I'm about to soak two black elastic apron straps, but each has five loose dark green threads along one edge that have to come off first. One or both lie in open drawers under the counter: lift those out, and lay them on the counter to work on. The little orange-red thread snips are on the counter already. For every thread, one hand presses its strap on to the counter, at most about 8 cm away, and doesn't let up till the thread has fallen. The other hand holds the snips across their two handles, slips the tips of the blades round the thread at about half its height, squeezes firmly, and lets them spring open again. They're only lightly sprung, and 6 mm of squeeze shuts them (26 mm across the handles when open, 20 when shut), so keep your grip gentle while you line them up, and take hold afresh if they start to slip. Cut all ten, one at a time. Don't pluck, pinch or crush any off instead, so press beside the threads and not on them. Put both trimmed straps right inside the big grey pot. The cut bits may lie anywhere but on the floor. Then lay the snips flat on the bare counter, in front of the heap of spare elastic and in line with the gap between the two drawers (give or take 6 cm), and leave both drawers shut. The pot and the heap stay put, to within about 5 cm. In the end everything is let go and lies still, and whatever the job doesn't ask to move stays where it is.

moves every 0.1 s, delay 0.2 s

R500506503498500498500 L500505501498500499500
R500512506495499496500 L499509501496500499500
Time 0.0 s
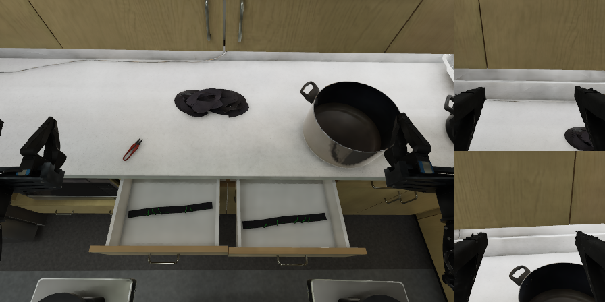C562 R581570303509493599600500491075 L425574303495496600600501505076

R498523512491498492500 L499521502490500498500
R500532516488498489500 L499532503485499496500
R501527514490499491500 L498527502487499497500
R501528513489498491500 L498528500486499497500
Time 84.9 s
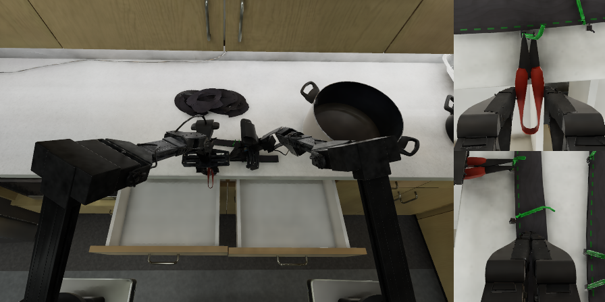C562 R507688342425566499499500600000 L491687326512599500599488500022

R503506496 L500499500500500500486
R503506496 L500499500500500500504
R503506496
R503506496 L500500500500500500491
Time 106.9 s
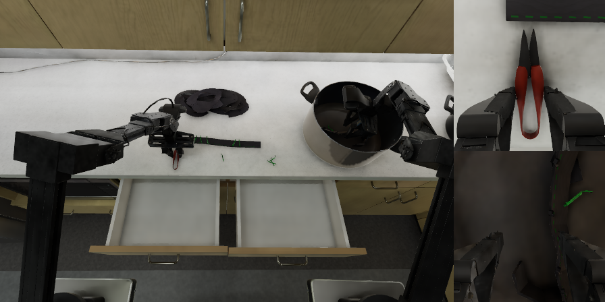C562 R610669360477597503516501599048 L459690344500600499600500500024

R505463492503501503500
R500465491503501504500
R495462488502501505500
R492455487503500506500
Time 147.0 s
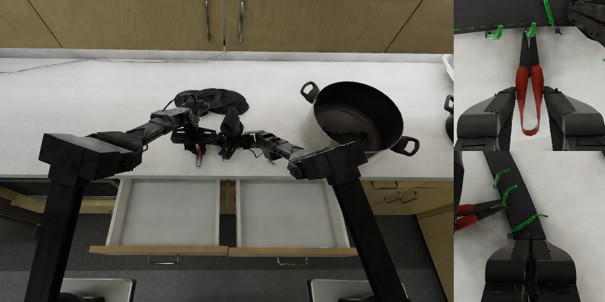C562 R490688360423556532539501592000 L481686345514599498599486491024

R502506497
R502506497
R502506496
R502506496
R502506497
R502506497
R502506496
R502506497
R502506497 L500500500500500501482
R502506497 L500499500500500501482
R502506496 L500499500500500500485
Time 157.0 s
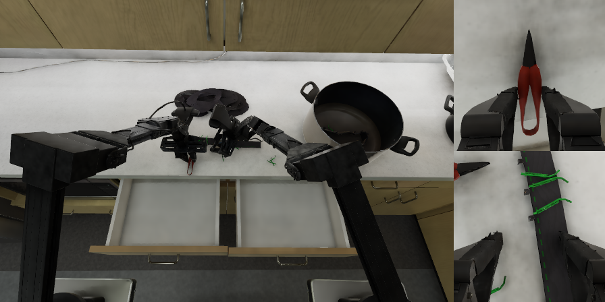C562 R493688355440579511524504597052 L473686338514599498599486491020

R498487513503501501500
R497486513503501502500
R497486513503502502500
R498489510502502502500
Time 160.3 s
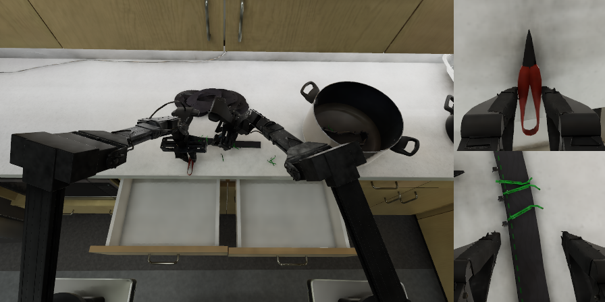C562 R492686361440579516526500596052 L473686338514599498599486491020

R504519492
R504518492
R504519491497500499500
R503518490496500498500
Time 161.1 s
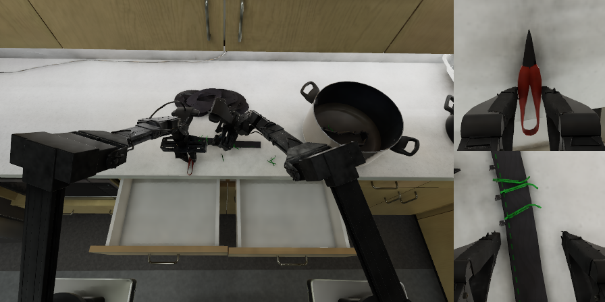C562 R492687361440578517526500596052 L473686338514599498599486491020

R502509495
R501505497
R501505497
R500504498
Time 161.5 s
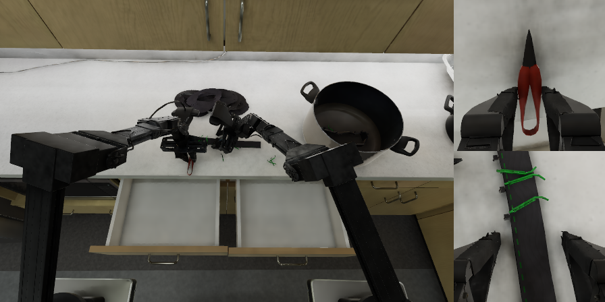C562 R493689360440579516527501596052 L473686338514599498599486491020

R501504498
R501504498
R501504498
R501504498
R501504498
R501504498
R501504498
R501504498
R501504498
R501504498
R501504498
R501504498
R501504498
R500504498
R501504498
R501503498
R501501498
R500500498499500499463
R500500499500500499463
R499499497499499500476
R499500497499499500487
R498500497500499500487
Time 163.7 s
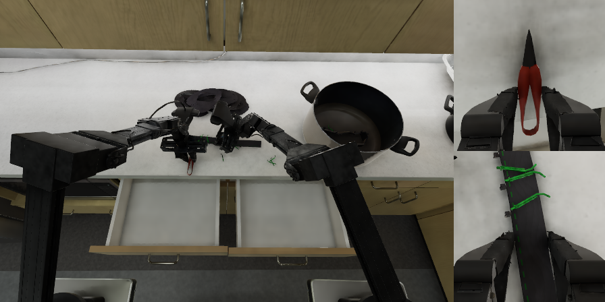C562 R494689361441579516528501596029 L473686338514599498599486491020

R498500497500499500487
R500492496
R502484496
R508465496
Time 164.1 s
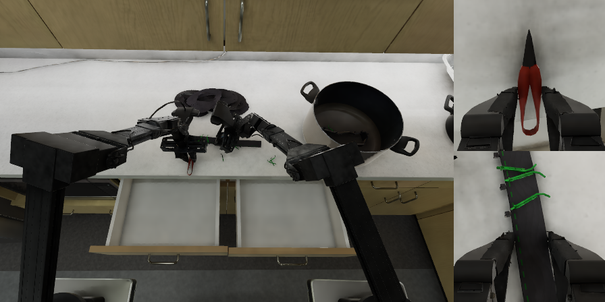C562 R494689360441579516527501596029 L473686338514599498599486491020

R512445498
R516427504503500500490
R521418509504501499490
R528420509504501497490
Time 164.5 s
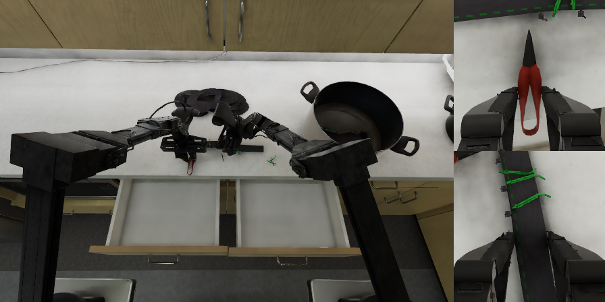C562 R497680355442581511525504597029 L473686338514599498599486491020

R531423507504500496490
R536426507505500494490
R539429507505500493490
R543433507505499491490
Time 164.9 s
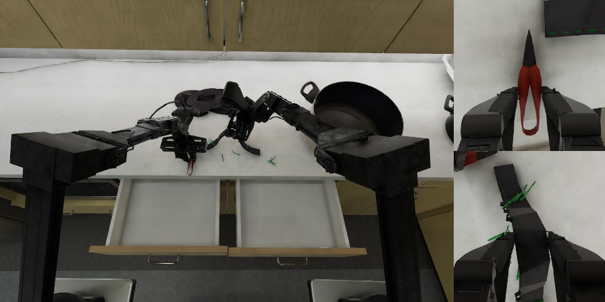C562 R506661355447584511525503597029 L473686338514599498599486491020

R546435506505499489490
R549438506505499488490
R549439506505499488490
R550439507505500488490
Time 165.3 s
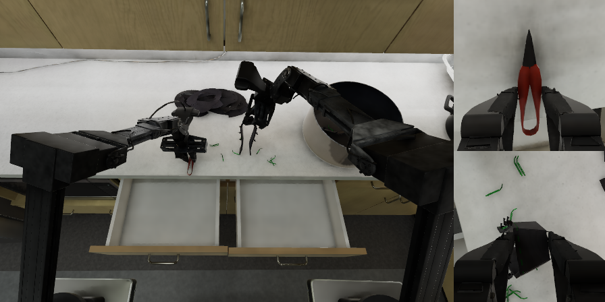C562 R523642354460591511522498598029 L473686338514599498599486491020

R551436509507500488490
R553439509507500489490
R555442510506500490490
R552452511506500492490
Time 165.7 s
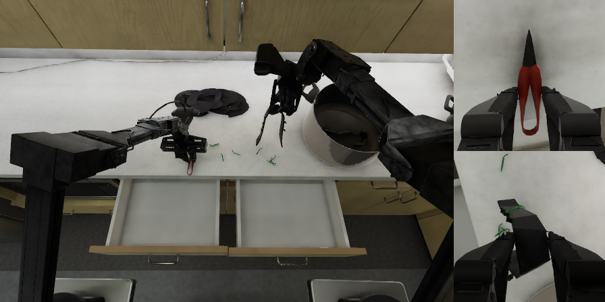C562 R541627354474596511519494598029 L473686338514599498599486491020

R547460510506500494490
R542465509506500496490
R527471508506500498490
R529474509505500499490
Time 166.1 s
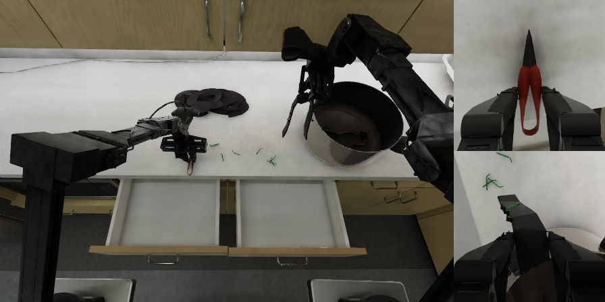C562 R557619355483598511517492598029 L473686338514599498599486491020

R534475510505499499490
R542476510505500499490
R532482509505501499490
R532486509504501500490
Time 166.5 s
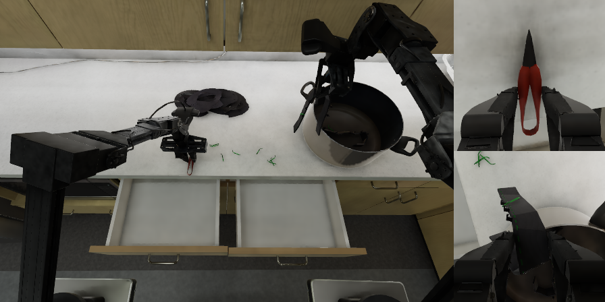C562 R568615356484598513516490598029 L473686338514599498599486491020

R533488510504500500490
R540490510503501501490
R533491508503502501490
R532492508503501501490
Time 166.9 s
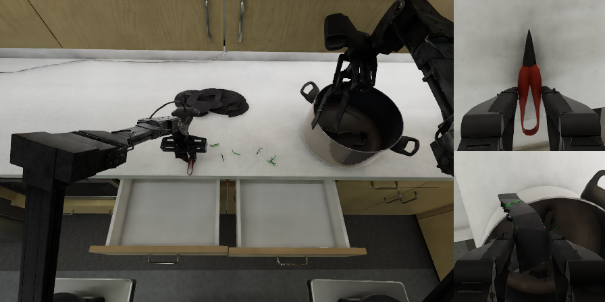C562 R579613358485598514516489598029 L473686338514599498599486491020

R533492510
R539492510
R532491508
R531490507503502500490
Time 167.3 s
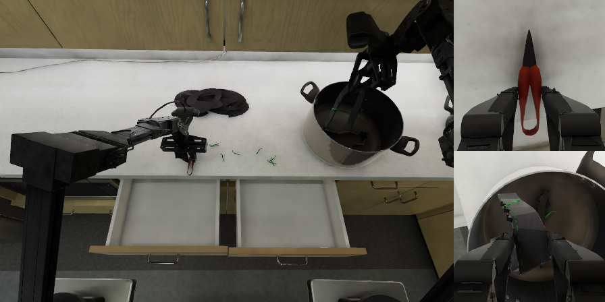C562 R590613359484598514515489598029 L473686338514599498599486491020

R526491508503500500490
R524491507
R525491506503501500490
R522490506503501500490
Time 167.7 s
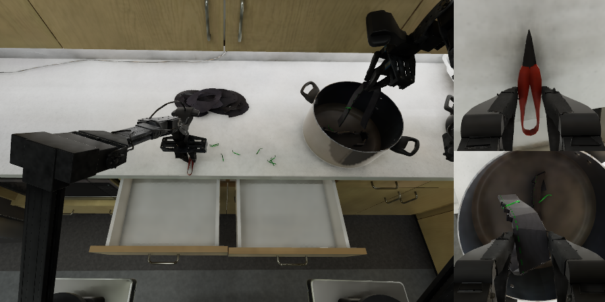C562 R599613360484598514516489598029 L473686338514599498599486491020

R516490506503500500490
R513490505503500500490
R512490505504500500490
R512491505503500500490
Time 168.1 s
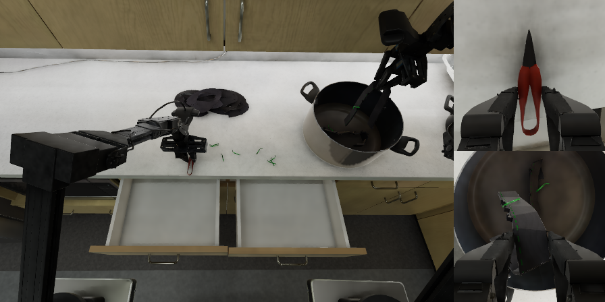C562 R605613361484598513517489598029 L473686338514599498599486491020

R513491504503501500490
R512491504503501500490
R511490504504500499490
R507490504504500500490
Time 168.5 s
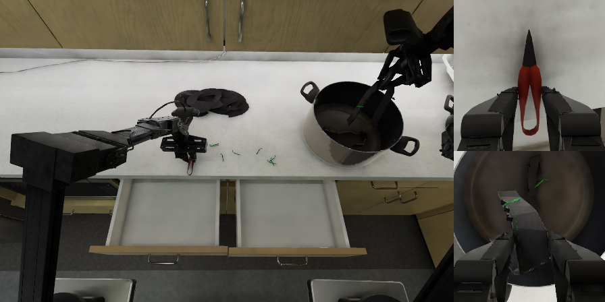C562 R608613361484598514517489598029 L473686338514599498599486491020

R505490504503500500490
R505490503503501500490
R504490503503501499490
R504490503503501499490
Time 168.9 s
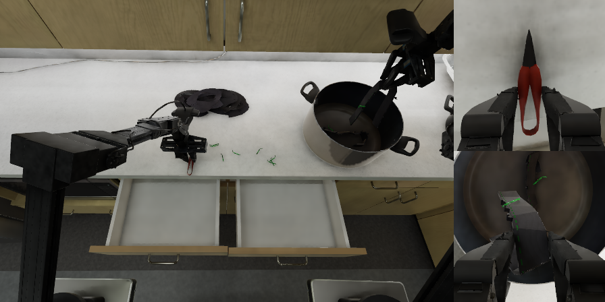C562 R609613362484598514516489598029 L473686338514599498599486491020

R503491502
R503493502
R501495501
R500497500
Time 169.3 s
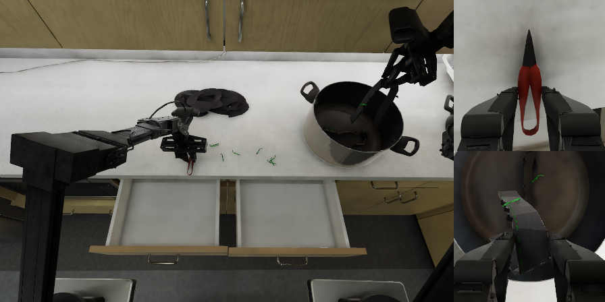C562 R610612362484598516517487598029 L473686338514599498599486491020

hold
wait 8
R501507501 L506498505502501500500
R501515502 L511496509504503501500
R501528504498499501490 L521494515507506501500
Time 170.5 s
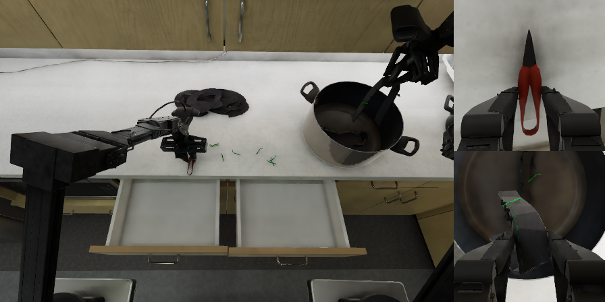C562 R610612362485597516517487598029 L474686338514599498599486491020

R503536505 L527493518508508500500
R503545505496499501490 L529493519508508500500
R503552505496499501490 L528493520508507500500
R503555505495499501490 L527494521509508501500
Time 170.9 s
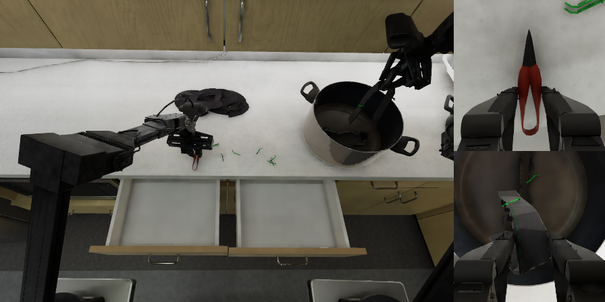C562 R610619364484597516517487598029 L481684343514599505598487483020

R503555504495499501490 L528494522509508500500
R503542502496499501490 L520496514506505500500
R501540502496499501490 L521495515507505500500
R502545502496499501490 L523496518508506501500
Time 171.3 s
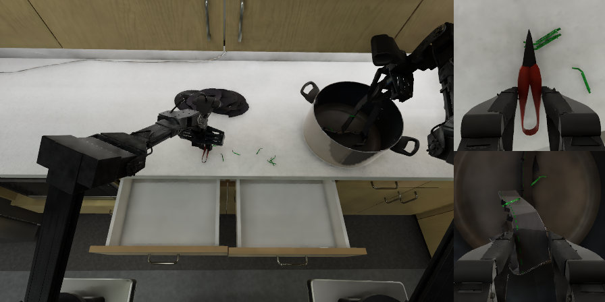C562 R611633366483598513517490598029 L489682349515598513596489474020

R503551502496499501490 L527495521509507500500
R502537502 L522496514506506500500
R501537501498499500490 L522495515507506500500
R501542501497499501490 L524496518508507500500
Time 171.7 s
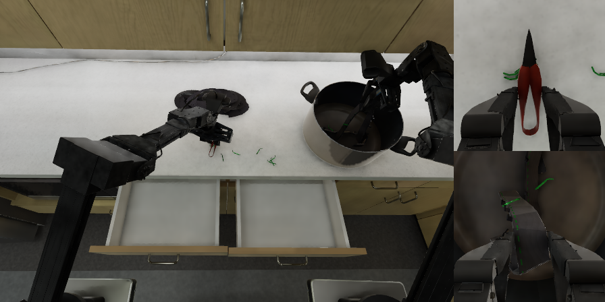C562 R612646366482598509518494598029 L496682355516597519594491468020

R501551500496499501490 L529495522510508500500
R499538499497499501490 L522496515507506500500
R500537499 L521500513506506500500
R499542499 L520503515507506500500
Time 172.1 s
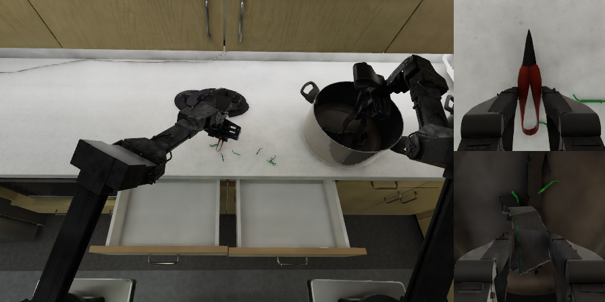C562 R612657366482598507518496598029 L503682360517595526592494461020

R499544498497499501490 L519503515507506500500
R499544496496499501490 L514505509505504500500
R498539497 L510506505503503500500
R499533498 L507506503
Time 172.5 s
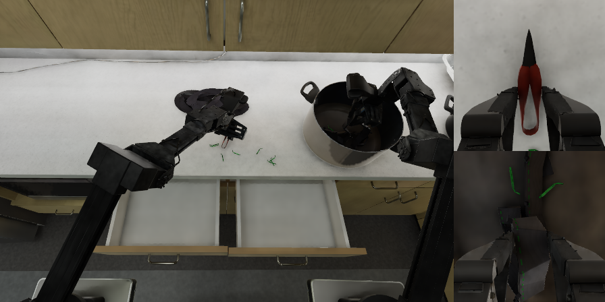C562 R612667367481598506518497598028 L508684364518594530590497456020

R499528498 L504505502
R498524499 L504506501
R498522499 L504506501
R498520498 L505505501
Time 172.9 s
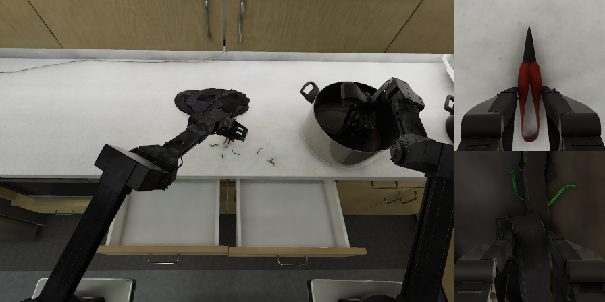C562 R612675366481598506518498598028 L508687364518593531590497456020

R498518499 L505504501
R498518498 L504503501
R498515498499498500521 L504504500
R498512498499498500521 L504505501
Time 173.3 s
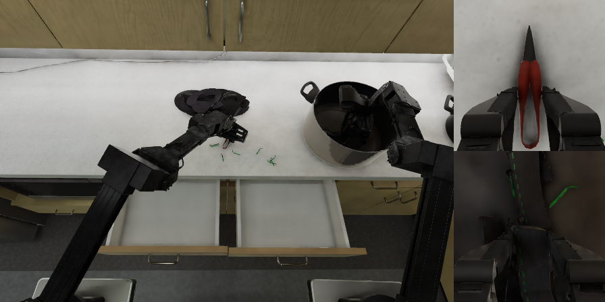C562 R612677366481598506519498598028 L508689364518593531590497456020

R498511498499498500514 L504506500
R498510499 L502505499500501501504
R498509499 L503505497
R498510498 L502504498
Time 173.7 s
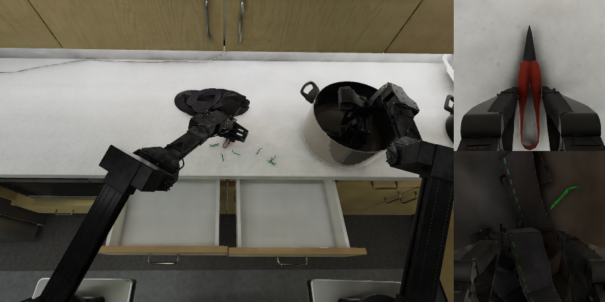C562 R612678366481598506518498598048 L509690365519593532590497456021

R498507498 L502503499
R499504499 L502503498
R499502500 L502502499
L502502499500501500521
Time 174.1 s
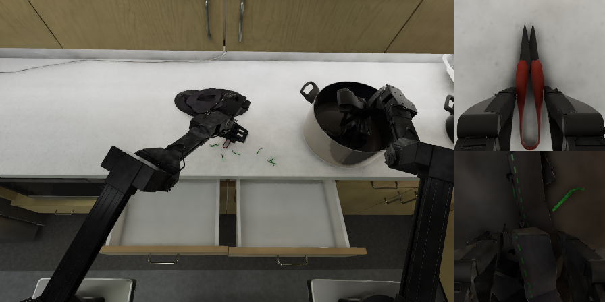C562 R612680366481598505517499598048 L509690365518593531590498456023

L501502499500501500521
L498503500500500500512
L494503502
L495502502
